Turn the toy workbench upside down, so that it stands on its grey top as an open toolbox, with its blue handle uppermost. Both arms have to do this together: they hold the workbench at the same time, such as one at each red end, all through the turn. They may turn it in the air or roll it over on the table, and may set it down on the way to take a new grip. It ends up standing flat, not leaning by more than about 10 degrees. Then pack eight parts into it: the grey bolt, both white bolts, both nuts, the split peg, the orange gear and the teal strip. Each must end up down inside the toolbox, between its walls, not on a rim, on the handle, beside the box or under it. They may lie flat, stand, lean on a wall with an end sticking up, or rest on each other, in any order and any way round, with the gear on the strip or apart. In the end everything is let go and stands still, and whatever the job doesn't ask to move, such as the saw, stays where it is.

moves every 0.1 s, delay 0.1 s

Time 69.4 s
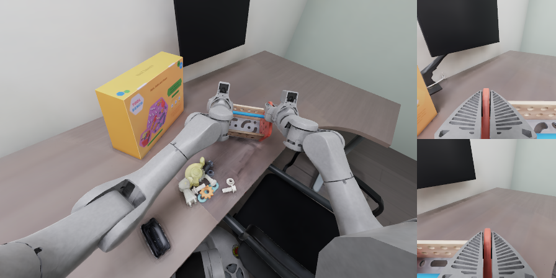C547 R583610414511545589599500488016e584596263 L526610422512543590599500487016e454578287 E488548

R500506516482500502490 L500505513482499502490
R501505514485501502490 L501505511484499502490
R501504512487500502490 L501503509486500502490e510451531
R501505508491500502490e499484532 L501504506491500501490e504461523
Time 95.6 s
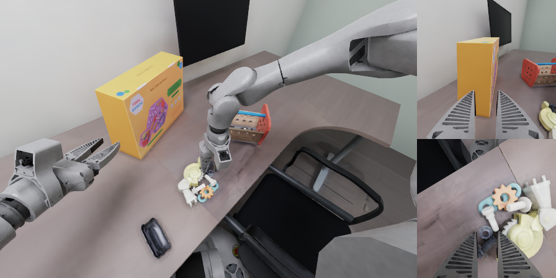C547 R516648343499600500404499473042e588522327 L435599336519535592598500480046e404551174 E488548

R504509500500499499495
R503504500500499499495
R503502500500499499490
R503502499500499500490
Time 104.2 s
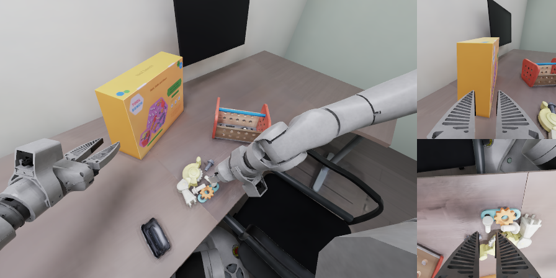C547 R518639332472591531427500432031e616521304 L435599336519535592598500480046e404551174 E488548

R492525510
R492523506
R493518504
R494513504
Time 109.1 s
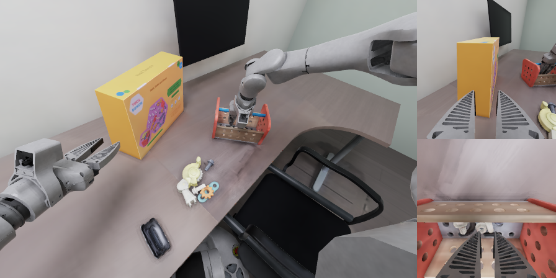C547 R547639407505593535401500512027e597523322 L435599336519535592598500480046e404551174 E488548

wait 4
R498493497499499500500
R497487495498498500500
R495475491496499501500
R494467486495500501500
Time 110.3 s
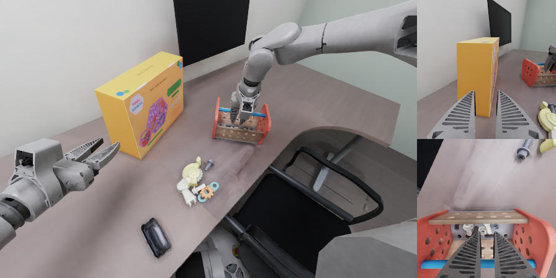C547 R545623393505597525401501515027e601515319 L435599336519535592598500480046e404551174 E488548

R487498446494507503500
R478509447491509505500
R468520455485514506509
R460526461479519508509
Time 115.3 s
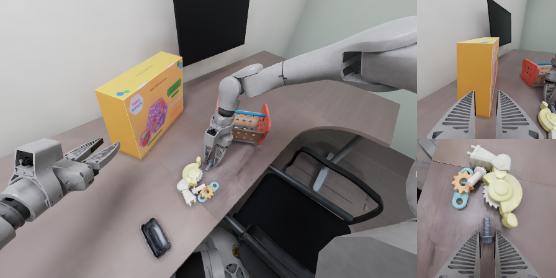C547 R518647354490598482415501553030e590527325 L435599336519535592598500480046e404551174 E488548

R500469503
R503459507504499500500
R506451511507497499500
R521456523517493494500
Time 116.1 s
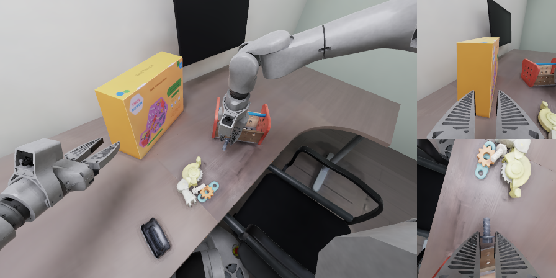C547 R535621369508597524406499535030e601507317 L435599336519535592598500480046e404551174 E488548

R532465532528488490500e515470479
R519469545523495493500
R509480550516503497500
R507497550513503498500
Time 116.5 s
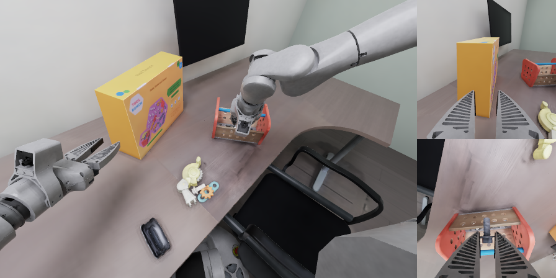C547 R545611385515583553404499528030e604501314 L435599336519535592598500480046e404551174 E488548

R504508546512500498500e483507516
R504525530511491498500e494512508
R503535519511482497500
R503536509499495499500
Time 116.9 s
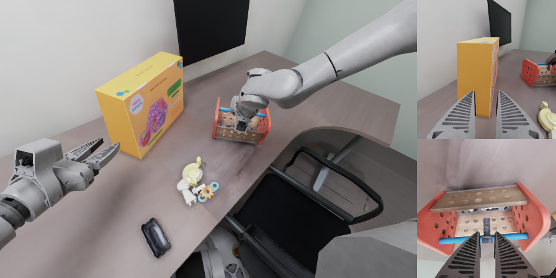C547 R547617399511573567402498519030e601504317 L435599336519535592598500480046e404551174 E488548

R501529508488510502500
R498520507487512502500
R501516504489510501500
R501508502494505500514
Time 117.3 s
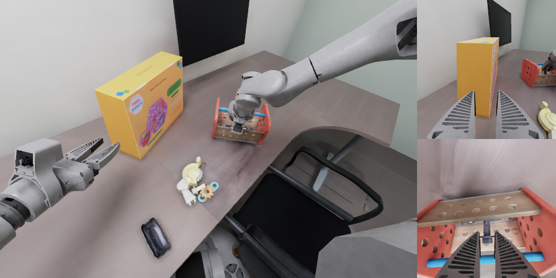C547 R548628402516582554404499530030e597509321 L435599336519535592598500480046e404551174 E488548

R500503501498501499514
R499501499500500500510
R498500500
hold
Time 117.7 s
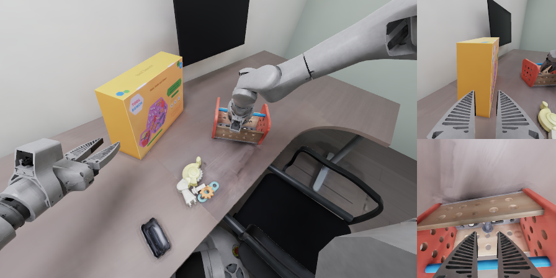C547 R548629402517583553405500531043e596510322 L435599336519535592598500480046e404551174 E488548

hold
hold
hold
hold
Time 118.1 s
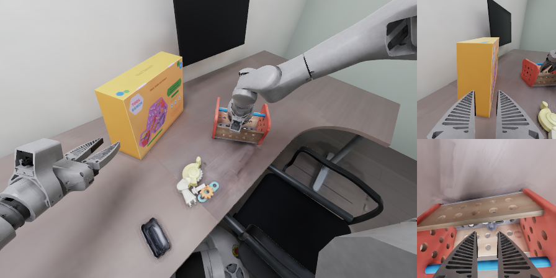C547 R548629402517583553405500530043e596510322 L435599336519535592598500480046e404551174 E488548

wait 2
R499494498504496499500
R499490496508491499500
R501480491510492499500
R500469489510494499500
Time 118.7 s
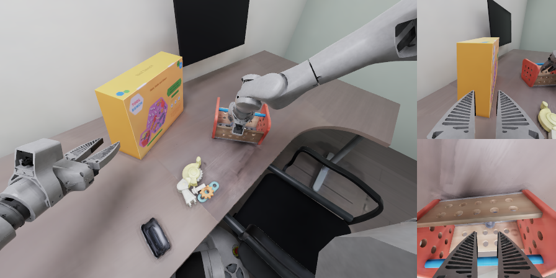C547 R547625401512577562402498521043e599507319 L435599336519535592598500480046e404551174 E488548

R498462478500503500500
R497460469491511501500
R492474455487507503500
R492493441485501504500
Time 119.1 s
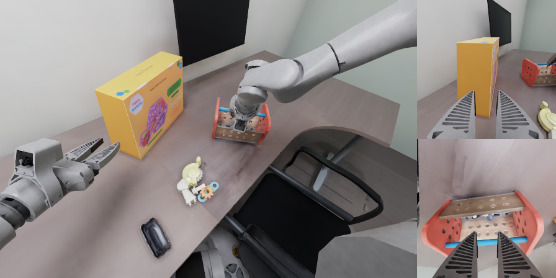C547 R545613387515582555404499528043e602502316 L435599336518535592598500480046e404551174 E488548

R485506441482508509500
R477512447479516512500
R477519452478521512500
R478522455477522512500
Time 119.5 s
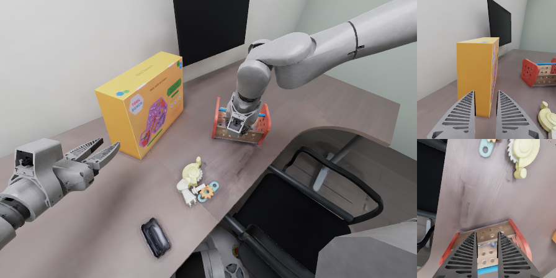C547 R536616365508596527412494546043e604504314 L435599336519535592598500480046e404551174 E488548

R479523457477523513500e498518506
R478522457477523513500e501520503
R475518460478523513496
R476520458478524513500
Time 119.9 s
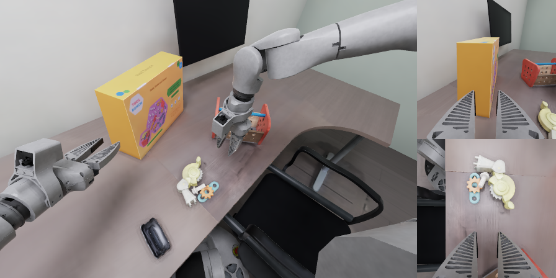C547 R525624347492600494432499574042e604512316 L435599336519535592598500480046e404551174 E488548

R477521458478523512500
R477520459478522512500
R483516469483517509500
R489512478488512507500
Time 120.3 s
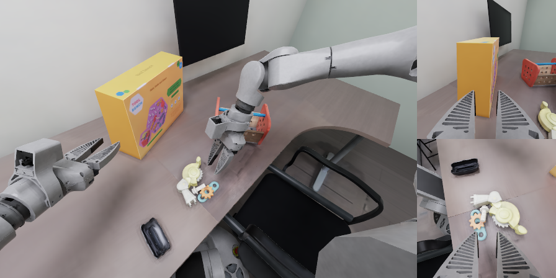C547 R516630333473593474454511588039e607521314 L435599336519535592598500480046e404551174 E488548

R493505489494506504500e505513494
R498501496498502501500
R501501497
R501501497
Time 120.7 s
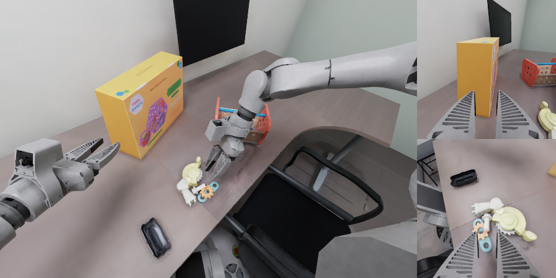C547 R514632330466589470461516591039e609526312 L435599336519535592598500480046e404551174 E488548

R501500498
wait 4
R497506497500494500495
R493512495500489500495
R490521491499492500491
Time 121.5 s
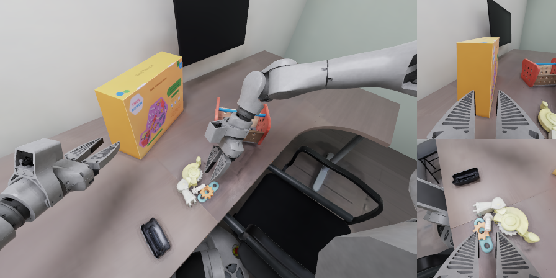C547 R513634329469589467454516587034e607527314 L435599336519535592598500480046e404551174 E488548

R489526489500497500494
R491523491
R494519492
R496516494
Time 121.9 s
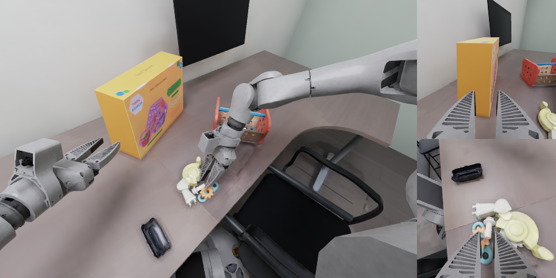C547 R509642325470589467451516586027e603530317 L435599336519535592598500480046e404551174 E488548

R498514496
R500508498499500500495
R501504499499500500495
R501502499500500500490
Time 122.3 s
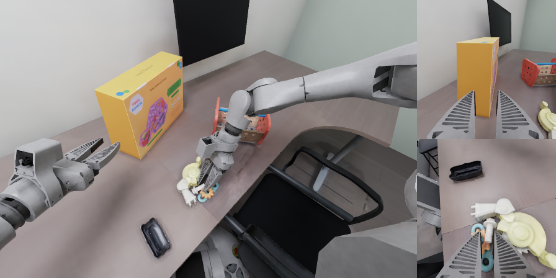C547 R509645324470589466451516586024e602532317 L435599336519535592598500480046e404551174 E488548

R500502499500500500490
R500502499500500500492
R501502500500500500494
R501501500500500500494
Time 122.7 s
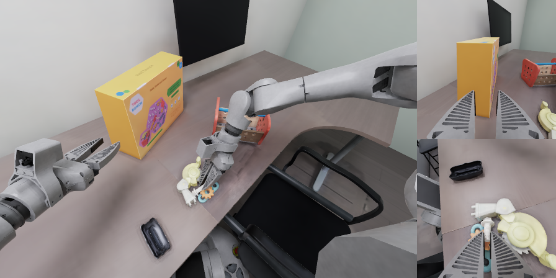C547 R509645324470589466451516586012e602532317 L435599336519535592598500480046e404551174 E488548

R500501500500500500495
R500501500500500500505
hold
hold
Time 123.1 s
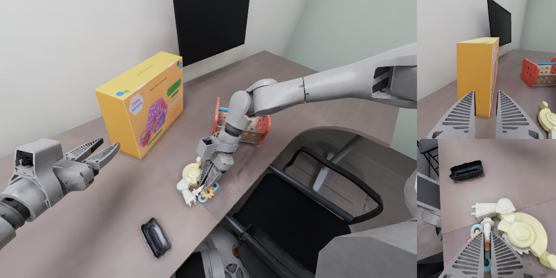C547 R509646324470589466451516586012e602532317 L435599336519535592598500480046e404551174 E488548

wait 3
R501493501
R502485502
R503474503
R502467504
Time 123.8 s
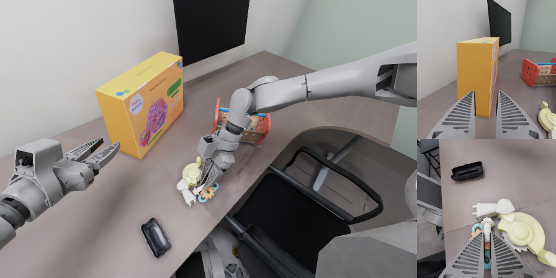C547 R510643324470589466451516586012e603530317 L435599336519535592598500480046e404551174 E488548

R506459511503498498500
R511453518507496496500
R524462535515491490500
R535474548522487485500
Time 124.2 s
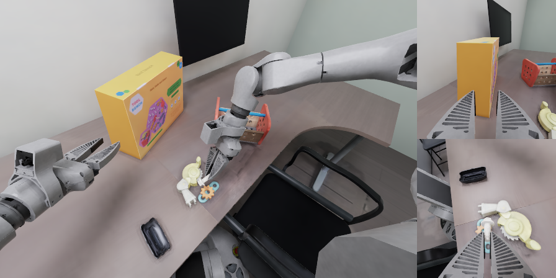C547 R516627332479594474446512584012e604521316 L435599336519535592598500480046e404551174 E488548

R539479549523485483500e493472504
R539478549523484483500e494473502
R539480547522485483500
R538478548523485483500
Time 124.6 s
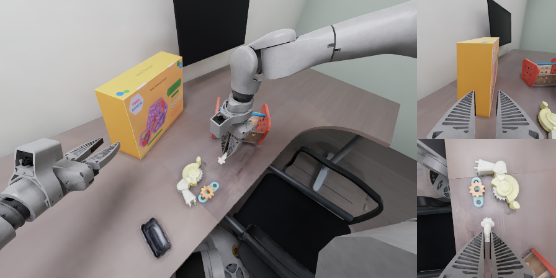C547 R534621352507600505430501572012e602510317 L435599336519535592598500480046e404551174 E488548

R538478548523484483500
R538477548523484483500
R533480549520487486500e488466498
R527482550517488488500e486469500
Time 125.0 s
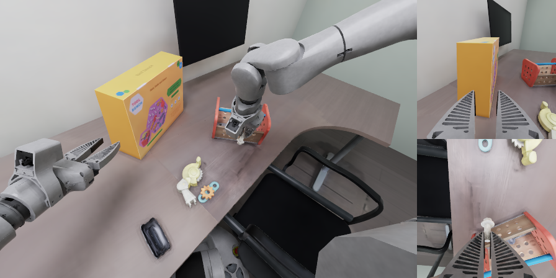C547 R549616369524591535418500557012e600501317 L435599336519535592598500480046e404551174 E488548

R514486556510493493500
R505495556503498498500
R501513544
R500528531
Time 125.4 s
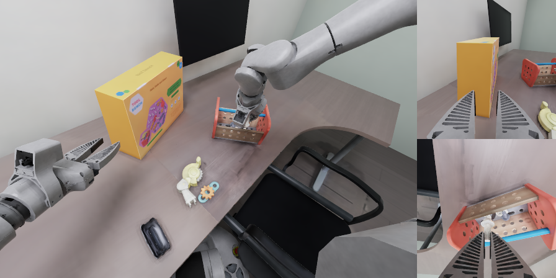C547 R555614394527583548413500550012e595498319 L435599336519535592598500480046e404551174 E488548

R497535519
R496536513499498500500
R496529509
R497521507499498500500
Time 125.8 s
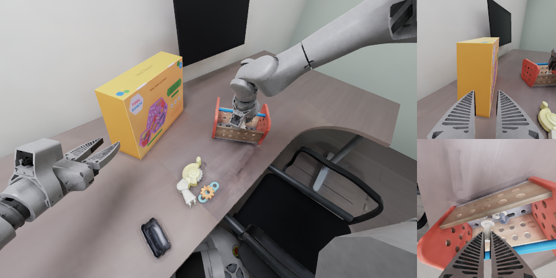C547 R555627400527584547413501549012e592505323 L435599336519535592598500480046e404551174 E488548

R496510504500498501517
R497502501500499501517
R498499500500500500512
hold
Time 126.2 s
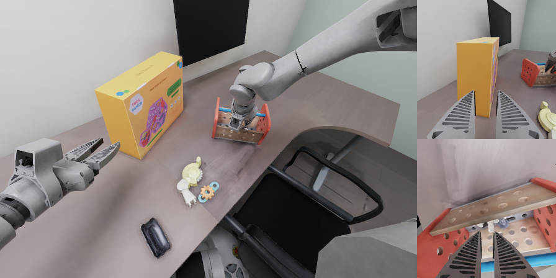C547 R555630401526584548412500547026e591507324 L435599336519535592598500480046e404551174 E488548

hold
hold
hold
hold
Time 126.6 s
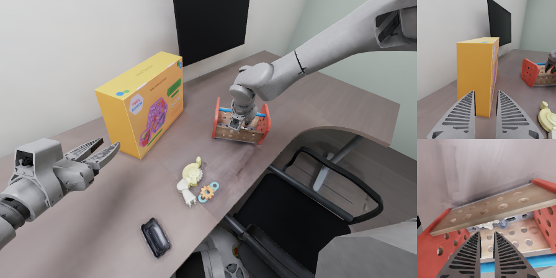C547 R555630401526584548412501547028e591507324 L435599336519535592598500480046e404551174 E488548

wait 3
R501493496500501500500
R501486493500502500500
R500471486
R500460481500502501500
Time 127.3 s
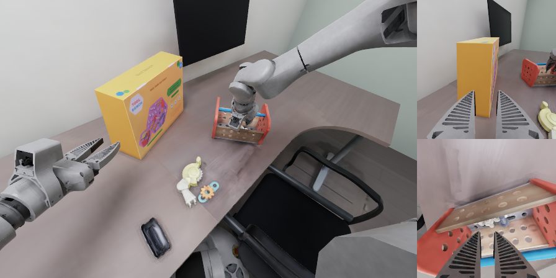C547 R554624398527584547413501548028e592503322 L435599336519535592598500480046e404551174 E488548

R500462467
R499470455
R491487445499498500500
R485499441498496501500
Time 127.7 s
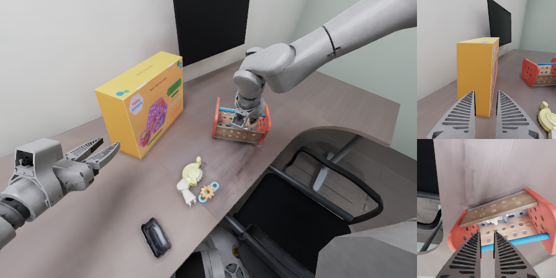C547 R552612381527584547413500549028e596496318 L435599336519535592598500480046e404551174 E488548

R477511442496494502511
R470516447494492502511
R465520447492490502513e482504512
R466522445491490502508e479507514
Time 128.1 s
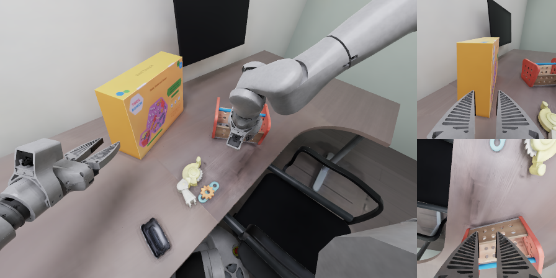C547 R541618359520588542408501540041e593496320 L435599336519535592598500480046e404551174 E488548

R464521447492490502511
R465523446492490502509
R466524445492490502512
R466524444491490502508
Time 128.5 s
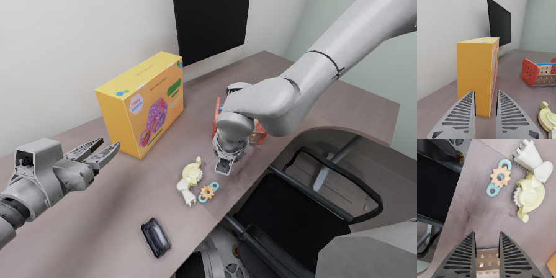C547 R528624341512592536404501529052e585501325 L435599336519535592598500480046e404551174 E488548

R468522446491491502510
R470521449492491502508
R479516463494493501507
R488511474496496501500
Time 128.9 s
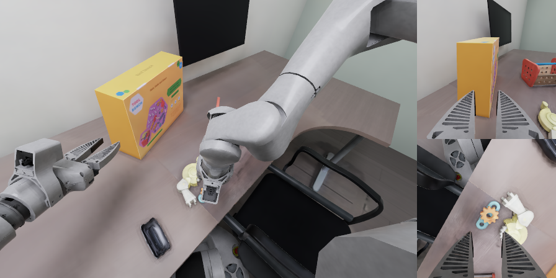C547 R514632321505596527401501516064e574510330 L435599336519535592598500480046e404551174 E488548

R494506488
R498503494
R499500498
hold
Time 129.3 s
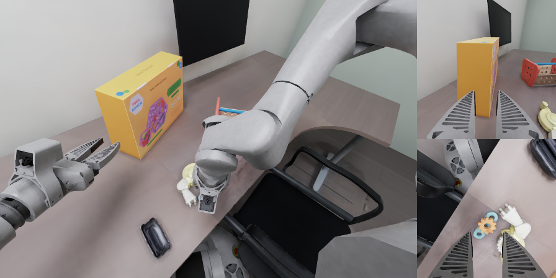C547 R513634318504597526401500515066e572513331 L435599336519535592598500480046e404551174 E488548

R499500498
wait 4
R500508500
R499516500
R501524503
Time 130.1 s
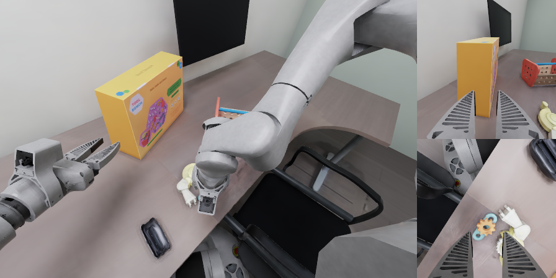C547 R512636317504597525401500515066e571514331 L435599336519535592598500480046e404551174 E488548

R502528506
R502524506
R501520504
R501516503
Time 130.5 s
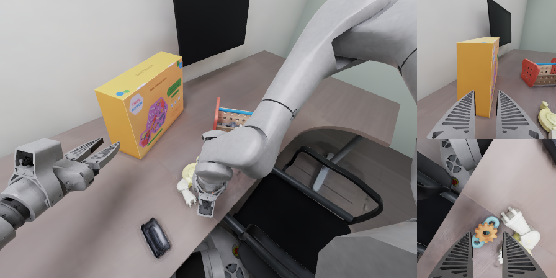C547 R513646320504597525401500515066e570519332 L435599336519535592598500480046e404551174 E488548

R501513503
R501507502500499499495
R501503501500499499495
R502502500500500500490
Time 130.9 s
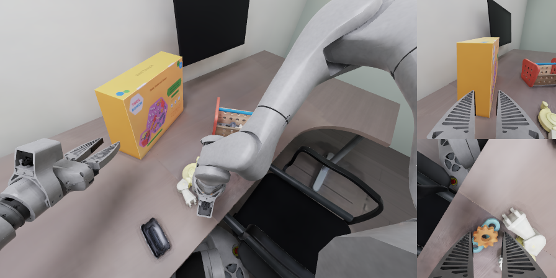C547 R512648320504597525401500515062e569521332 L435599336519535592598500480046e404551174 E488548

R502502500500500500490
R502501501500500500490
R502501501500500500490
R501501500500500500490
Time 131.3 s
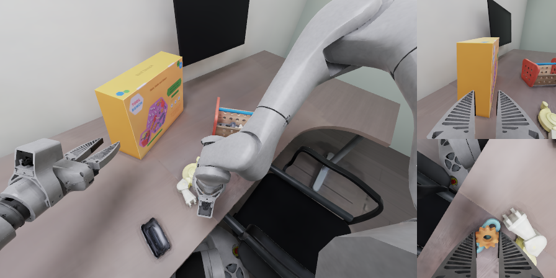C547 R513649320504597525401500515047e569522332 L435599336519535592598500480046e404551174 E488548

R501500500500500500490
R501500500500500499495
R501500500500500499495
R501500500500500500495
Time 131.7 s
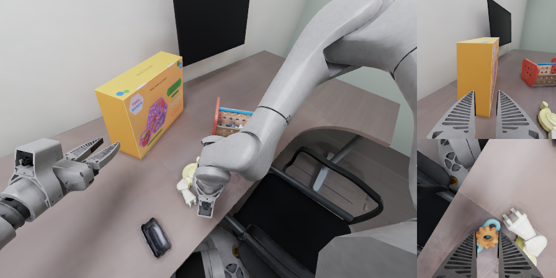C547 R513649320504597525401500514046e569521332 L435599336519535592598500480046e404551174 E488548

R501500500500500500505
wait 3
R501492499
R500484499
R499473499
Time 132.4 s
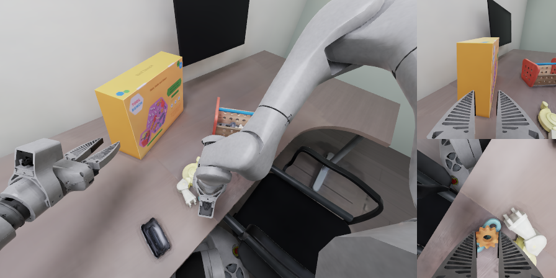C547 R513646320504597525401500514046e571519331 L435599336519535592598500480046e404551174 E488548

R499467498
R504461510
R508457521
R515467543501500500500
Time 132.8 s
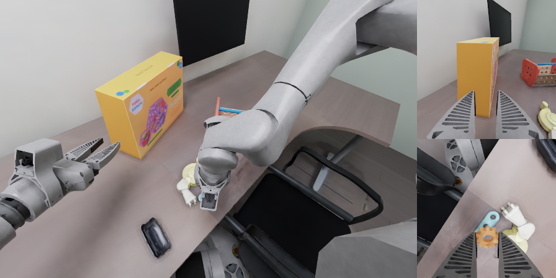C547 R515632322504597525401501514046e578509329 L435599336519535592598500480046e404551174 E488548

R521479559502499501500
R522483568
R521482568502500501500
R522483568
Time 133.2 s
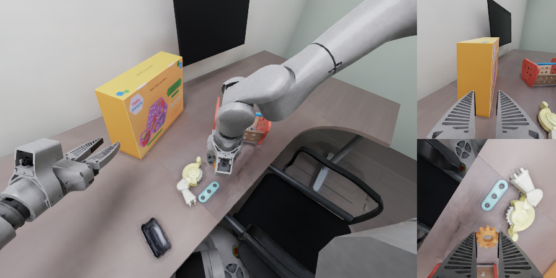C547 R525626346504597525401501512046e593500321 L435599336519535592598500480046e404551174 E488548

R523484567502499501500
R524485566
R525485564502499500500
R519488561499500500500e498509504
